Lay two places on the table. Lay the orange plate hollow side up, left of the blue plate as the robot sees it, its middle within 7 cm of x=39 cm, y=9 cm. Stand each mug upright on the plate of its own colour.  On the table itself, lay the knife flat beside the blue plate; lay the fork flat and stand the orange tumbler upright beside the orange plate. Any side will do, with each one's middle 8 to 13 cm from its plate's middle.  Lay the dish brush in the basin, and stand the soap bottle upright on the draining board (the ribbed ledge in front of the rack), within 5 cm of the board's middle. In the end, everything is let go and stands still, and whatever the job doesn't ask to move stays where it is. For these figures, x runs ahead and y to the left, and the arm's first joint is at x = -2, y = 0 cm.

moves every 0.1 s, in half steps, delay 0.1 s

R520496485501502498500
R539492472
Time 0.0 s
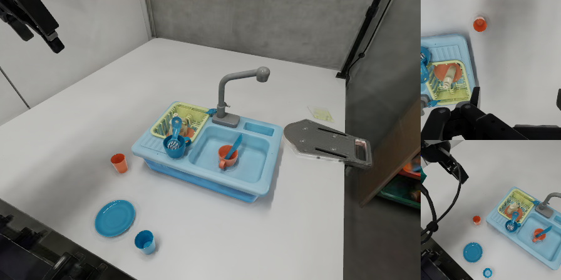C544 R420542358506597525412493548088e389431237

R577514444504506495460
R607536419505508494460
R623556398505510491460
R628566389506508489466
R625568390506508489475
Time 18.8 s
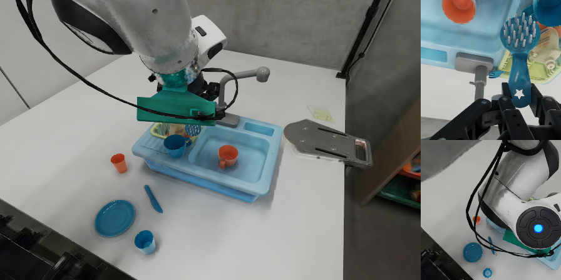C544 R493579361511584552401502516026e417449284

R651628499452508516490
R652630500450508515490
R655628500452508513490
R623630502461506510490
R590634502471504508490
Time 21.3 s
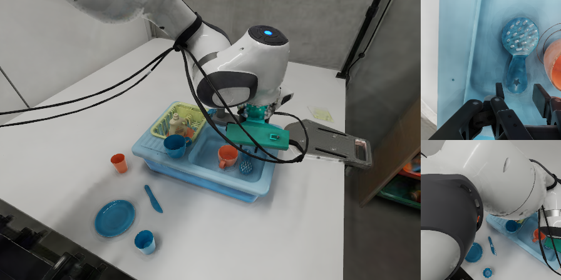C544 R528618360504598517402500521040e437489305

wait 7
R498470499
R497440498
R482408484499502502500
R463382466496504502500
R429384432492508504538
R398396407491510505538
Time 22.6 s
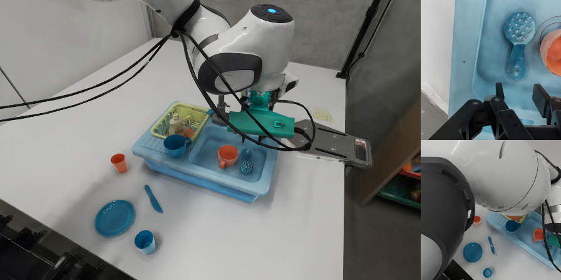C544 R529608359505599517402501521041e434483303

R368416393488512509536
R353428390487512507527
R341430411488514506518
R336428437489514504510
R335428474490514503500
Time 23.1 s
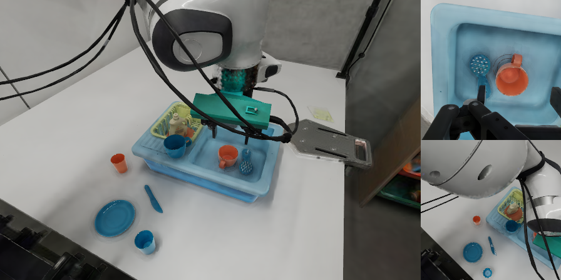C544 R509595346501600508404499528077e421463298

R338430502492514501500
R347444520493514499500
R357456527494514501500
R400490513497512500500
R444518500497508500500
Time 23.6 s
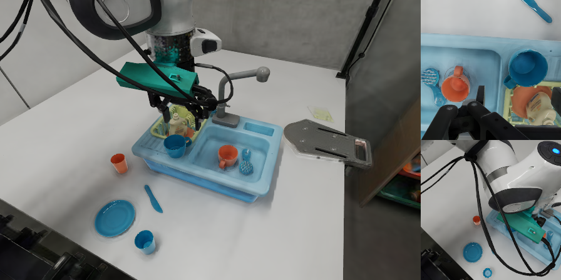C544 R480586350500600500406500534078e405451292

R483520486500506500500
R505512487
R513504493502504497500
R513500500504504495500
R510500503504504495500
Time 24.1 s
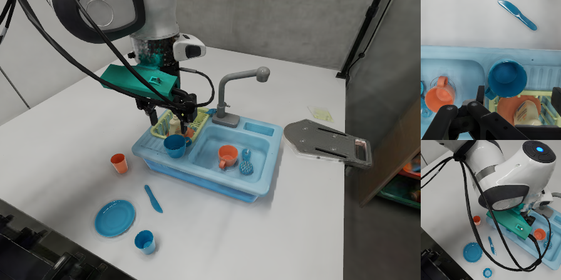C544 R475589349498600498407499536078e403450292

R510500503504502495500
R507500501
R504502501
hold
hold
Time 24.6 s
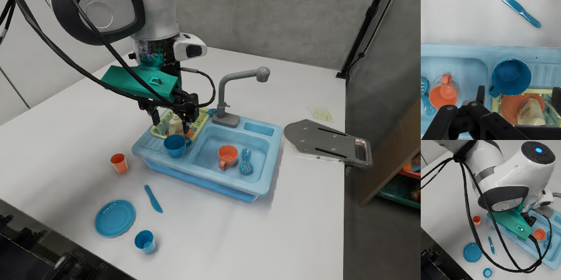C544 R476589349500600499407501537078e403450292

hold
hold
hold
R500526500
R500552500500496500500
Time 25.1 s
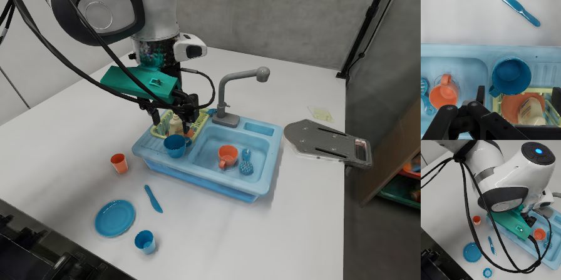C544 R476589349500600500407500538078e403451292

R501572498
R505584497500494500500
R510574497
R512558501
R512534507
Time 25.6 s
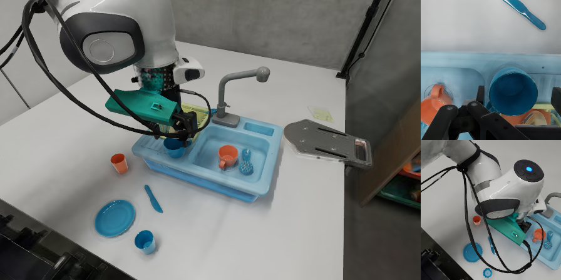C544 R475601348501600500407501537078e405456297

R511514511
R510504513
R507500513
R507500511
R507500511
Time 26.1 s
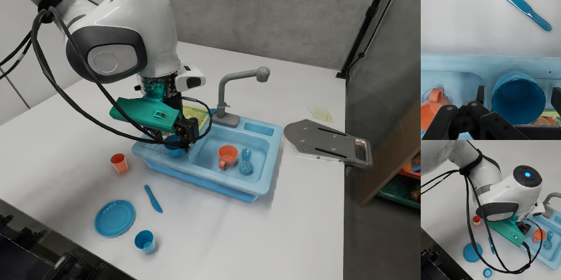C544 R475604348501600500407501536078e406458299

R507500508500496503460
R503502505499498502460
R499502502499498502460
R496502499499500502460
R494502498498500503460
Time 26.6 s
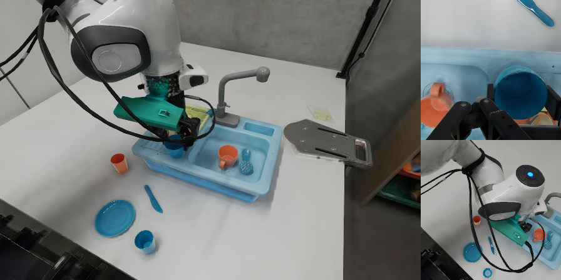C544 R477603349501600501406501535059e407458299

R495502496498500503460
R495502496499500502460
R498502496
R498502496
R498502496
R498502496
R498502496
R498502496
R498502496
R498502496
R498502496
R498502496
R498502496
R498502496
R498502496
R498502496
R498502496
R498502496
R498502496
R493470492
R490440490
R457430461499494502490
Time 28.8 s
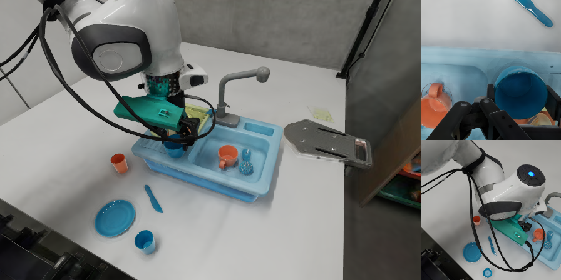C544 R476603349500600500406500534058e406458298

R429420442503492500490
R397442421504488501490
R378466409507486501490
R373490403511486499490
R374502401511484499490
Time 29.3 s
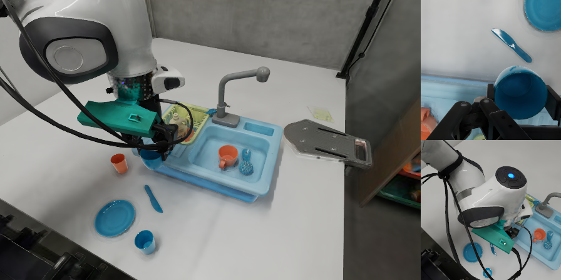C544 R462600335499600495404500527058e402449291

R378512406512482497490
R384516414512484497490
R416534442514488498490
R449552465512492497490
R488568493512496497490
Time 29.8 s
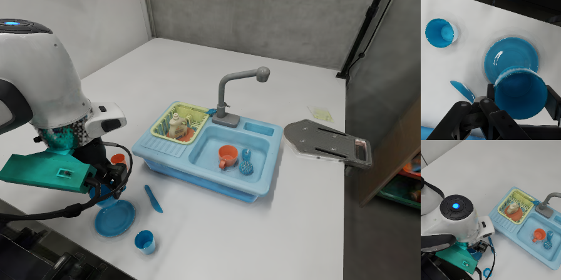C544 R438610315498600495401499517058e401446286

R517582508509500495490
R529578518507502495490
R532568528507504495490
R529554531507504495490
R528542532507504495490
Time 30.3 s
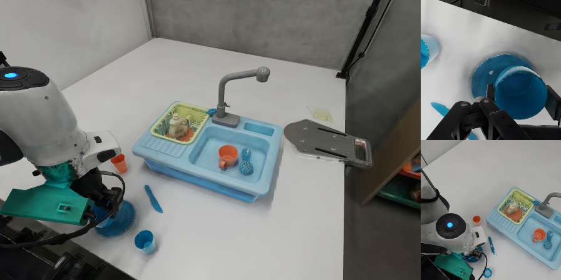C544 R435623311497600497401498514058e416455292

R527524531505504494490
R528510529505504494490
R528500529506504492490
R526492528506504492490
R527490527506504492490
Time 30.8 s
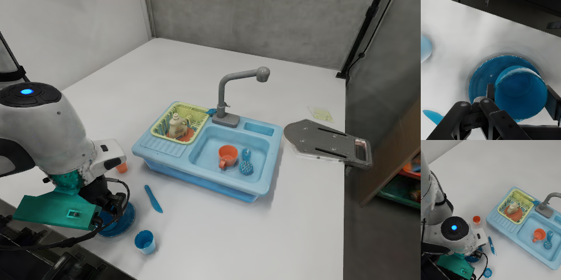C544 R435628312497600497401497515058e422460295

R527490524506504492490
R524496519505502494490
R516504512
R509508505501502498522
R504508501500500500522
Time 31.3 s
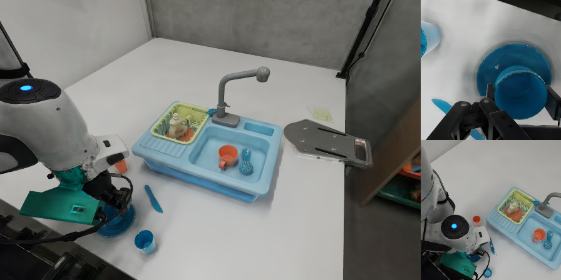C544 R438627315500600500401500516058e423460295

R502506501500500500522
R502504501500500500515
R502502501500500500507
hold
hold
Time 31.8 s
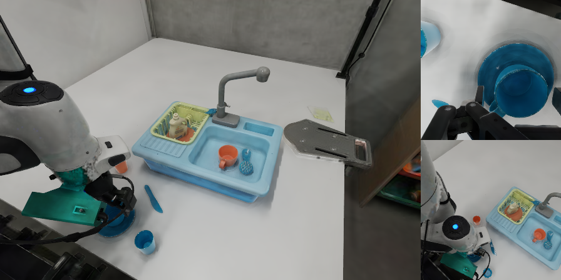C544 R438628315500600500401500516080e423461295

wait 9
R502468501
R502434504500504500500
R517414536500514500500
R507414546502518501500
R513404581503528502500
R524410603503536505476
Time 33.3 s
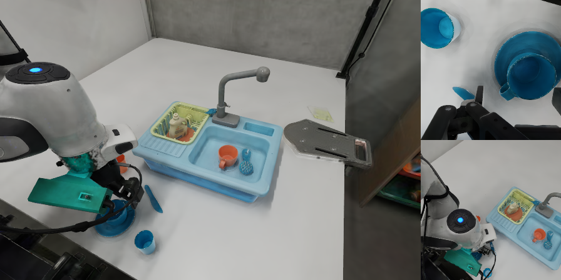C544 R444621319502600499402503521080e411456295

R544412619501546506476
R557416628501550506478
R564420632499552504487
R566424630499554504500
R570428631495554503500
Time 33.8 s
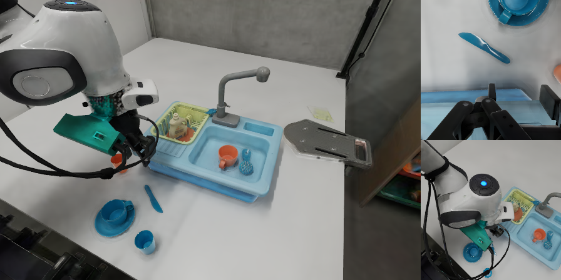C544 R454605342501600502411500546055e399452294

R573436631493554502500
R576440630492552501500
R577450632492552501500
R577456632490552500500
R559498597490538500500
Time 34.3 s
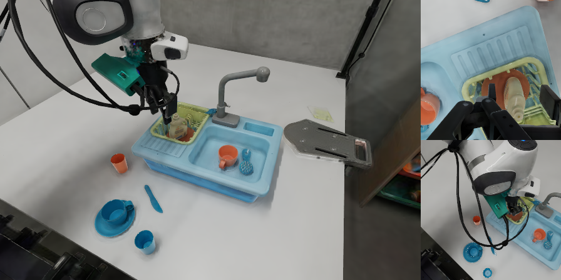C544 R468591368499600504431496572055e399456298

R540538562488526499500
R520550526488514499500
R505542509490510500500
R493522505493506502500
R491504505498506503500
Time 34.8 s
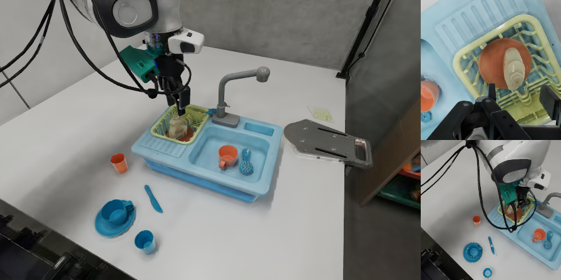C544 R475595377502600501440500580055e402466306

R488496506498506503500
R488494503499506504500
R487496500496504505500
R491498498
R494498498
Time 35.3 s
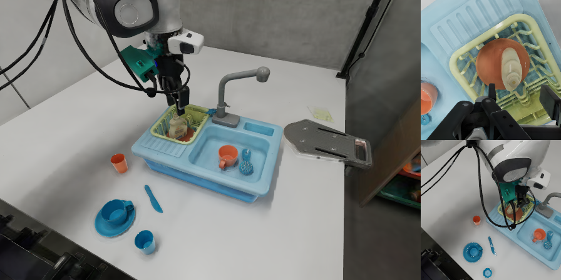C544 R474595378501600500442500582055e402467307

R498498496
R501500496
R501500496
hold
hold
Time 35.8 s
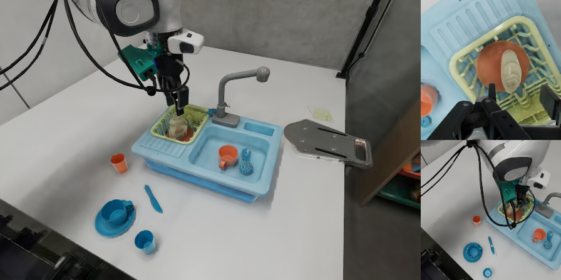C544 R474595378500600499443500582055e402467307

hold
hold
R497524500
R497550500
R500570500
R507584501
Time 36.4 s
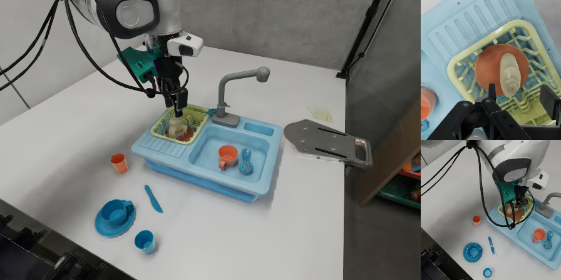C544 R473597378498600499442500582055e403468307

R513580505
R514570511504500495500
R514548514507500495500
R513530515507500495500
R512516514508500496500
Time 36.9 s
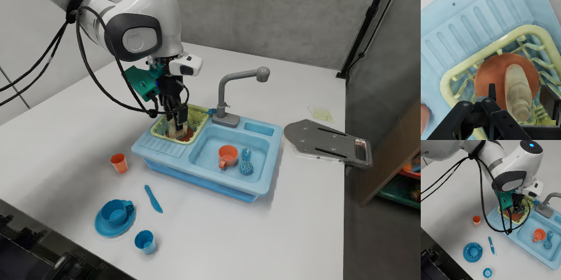C544 R472608376499600497442502582055e405473310

R512510514507500498500
R511510511507500498500
R510510510507500498500
R509512507504498498460
R506512505501498498460
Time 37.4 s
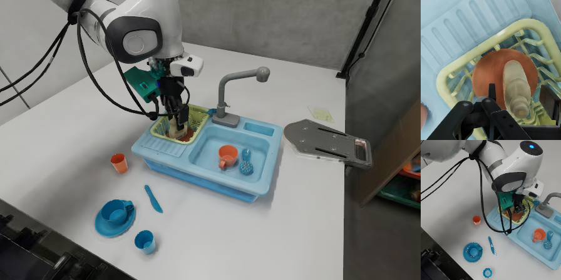C544 R473609378499600499443500582054e405474311

R503508502501498498460
R503504502501498498460
R502498501500498500465
R500496500500500500473
R498498499500500500474
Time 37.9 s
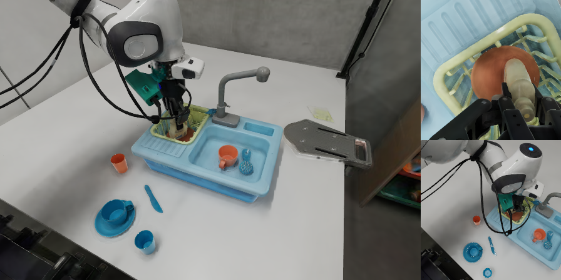C544 R474610378500600500442500582026e405475311

R500498497500500500474
R500498497500500500474
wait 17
R498464499
R498430499
R495394491499508502490
R488370480496516502490
R479382456495542503490
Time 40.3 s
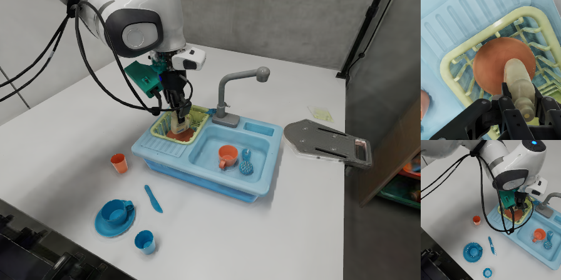C544 R476602379501600502443499582026e404471309

R472404435495564503490
R468444414495582503490
R467472403493592502490
R467490403495598503490
R470494408496602502490
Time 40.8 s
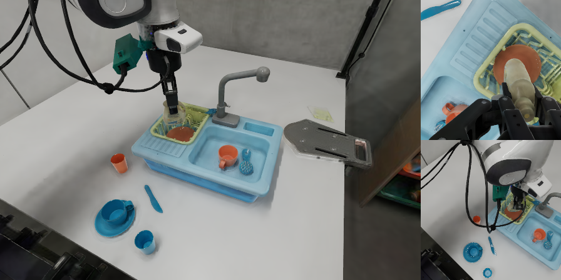C544 R474588368500600501482499598026e399459301

R476506423500594500490
R479516436501586498490
R485524460501560498490
R491530483501536498490
R496528502502518497490
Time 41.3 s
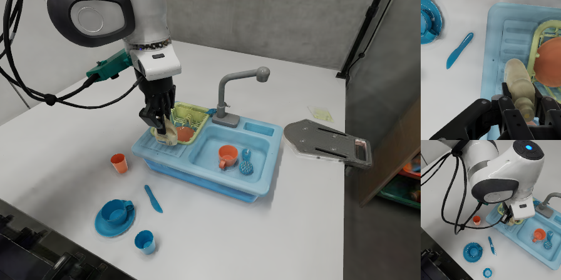C544 R470593353499600499531501595026e395455298

R502530514502510497490
R506524518502508497490
R510516516500506497490
R513510515500506497490
R514504518
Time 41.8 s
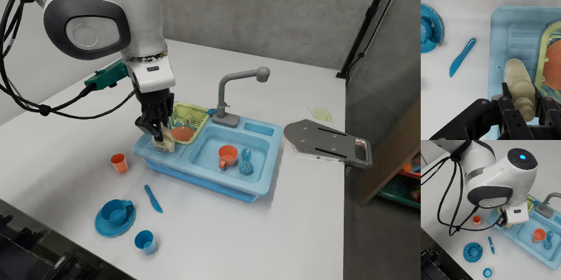C544 R468596351499600499536501593026e395456299

R512504520
R512502520
R512504520501504498528
R510504516501502498528
R507504511501500498528
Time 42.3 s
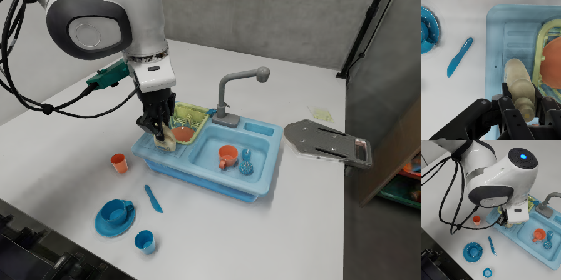C544 R469596353500600500537500593029e395457299

R503502505498500499521
R502502501500500500512
R498500499
R497498498
R497498498
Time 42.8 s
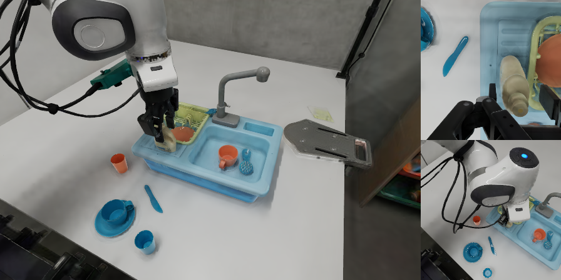C544 R470597354500600500538500593054e396458300

R497498498
R497498498
R497498498
R497498498
R497498498
R497498498
R497498498
R497498498
R497498498
R497498498
R497498498
R497498498
R497498498
R498496499
R497496500
R497496500
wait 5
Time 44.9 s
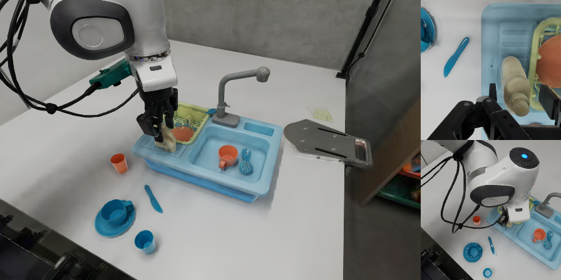C544 R470597354500600500538500593054e396457299

hold
R500468500
R500436500
R503394505497500498500
R502366507495502493500
R518376539489504479500
R531398570483506464500
R551460604474508446488
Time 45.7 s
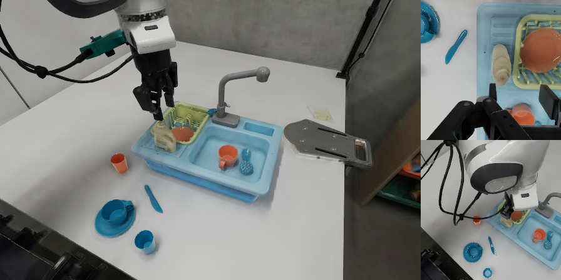C544 R472579357505600500536499593054e393452294

R568512627468508434488
R585558641462508425490
R599586646457508418500
R603602647457506418500
R602608646459506419500
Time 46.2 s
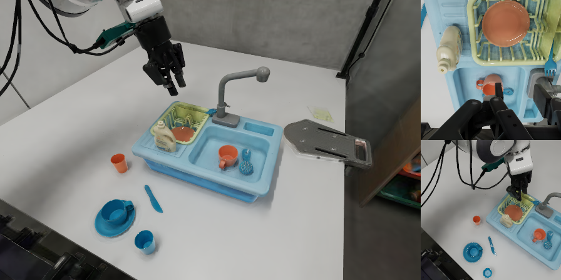C544 R480578377535593485541499591041e385467306

R589604610470502438500
R573596575477500454500
R549566544485498470500
R529532531490498480500
R510508526494498485500
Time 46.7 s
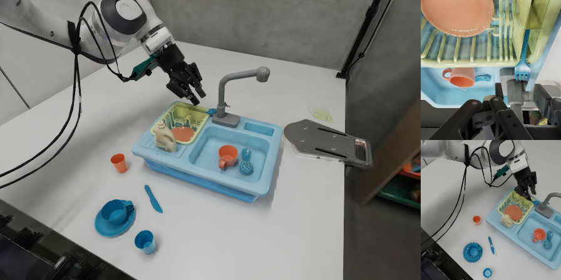C544 R493595390557577472543500590041e388499320

R500498523494498488500
R494500518495498491500
R493506515495498491500
R494512511495498491500
R497512508496498492500
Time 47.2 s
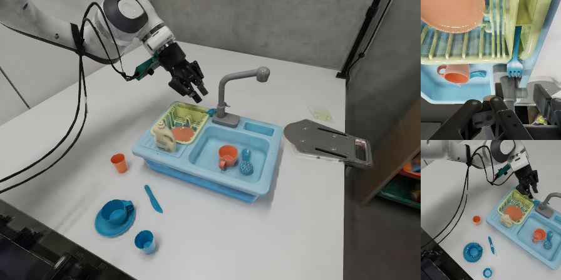C544 R494594393560575472543500590041e389502321

R500508503
hold
R501496498
R498492499
R496494499
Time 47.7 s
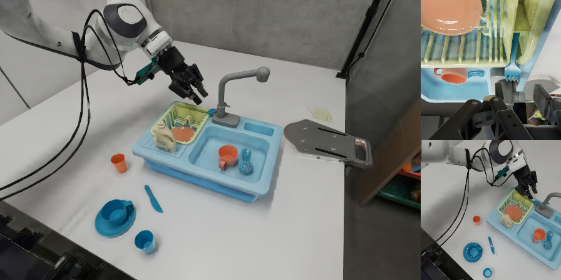C544 R495596394563572471542500591041e389506321

R496498499
R494500498
R495500496
R495500496
R497500498
R497500498
R512518491
R525534484
R539550480
R550560481500498503500
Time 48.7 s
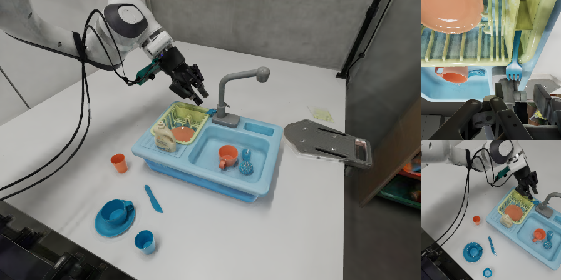C544 R495597392562572470543501590041e389506321

R547556489
R540548498503494500500
R531540506503492500500
R526534513503492500500
R519528515503492500500
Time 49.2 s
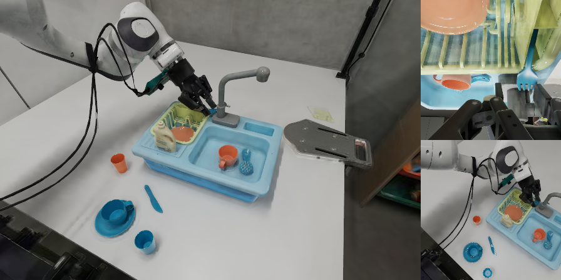C544 R501603388561573469544501590041e393508321

R517526514503492500500
R517526514503492500500
R516526512503492500500
R516526512503492500500
R516526512502492501500
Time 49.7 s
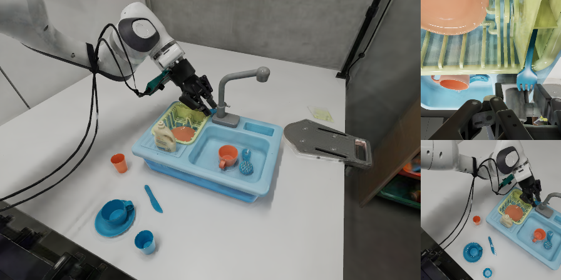C544 R502603388561573470544501590041e393509321

R513524510
R508520506
R505506507
R499498507
R499498507
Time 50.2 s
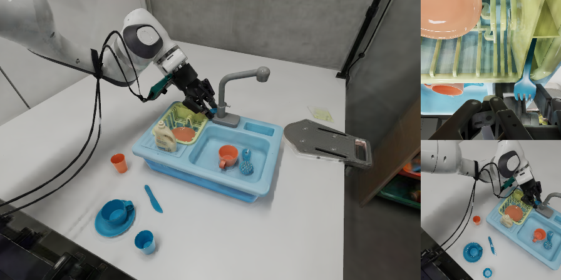C544 R504607389562573471541501591042e395511321

R499498507
R499498507
R498498506
R498498506
R498498503
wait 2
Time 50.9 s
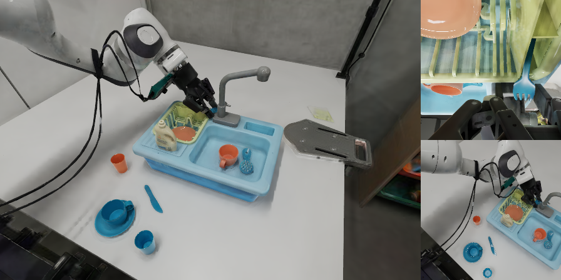C544 R504607390562573472541500591042e395511321

R498500499500502500460
R498500496500502500460
R501500493498502499461
R500498490498502499470
R501498488498502499478
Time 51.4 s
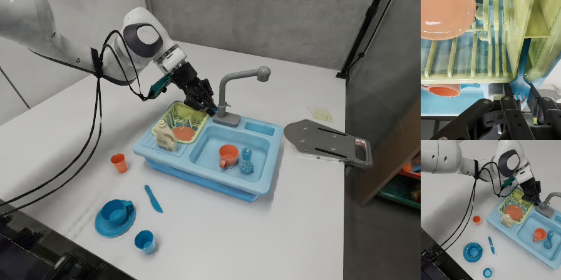C544 R503607391562574473540500592023e396511321

R501498488498502499478
R501498488498502499478
R501498488
R501498488
R501498488
R501498488
R500498490
R499500492
R498500496
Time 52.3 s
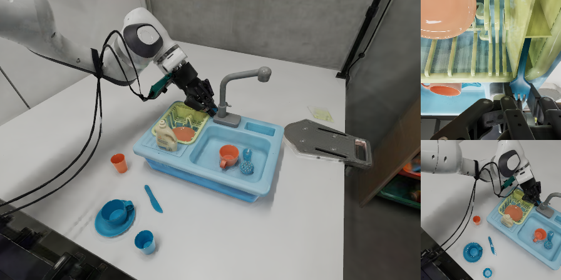C544 R504607390562573472541500591023e395511321

hold
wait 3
R499468502
R499436502
R478406496502500504490
R451384497504498511490
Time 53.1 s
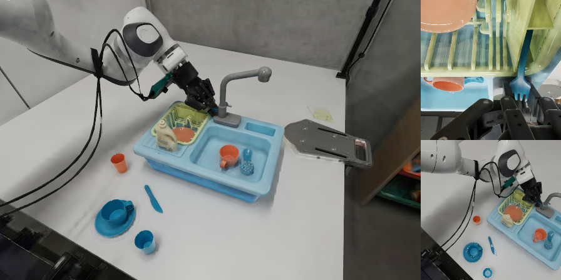C544 R505604388563572471542500591023e394509321

R399410487506492522490
R355448475508488532490
R325482464512486537490
R310508460515484542490
R310514457517484544490
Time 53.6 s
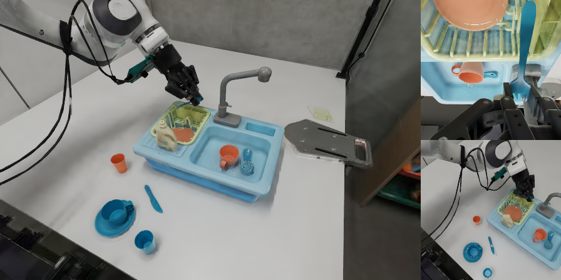C544 R488594384556578474541502591023e382493318

R314510458518484542490
R319504462519484543490
R321498466522484543490
R323494470522484543490
R324492471522484543490
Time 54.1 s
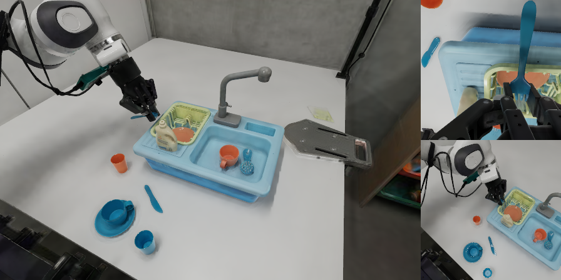C544 R456600375539590481535505594023e371475309

R327496474523484541490
R330500476523484541490
R364520485521488534490
R395540494519490528490
R443562508516492518490
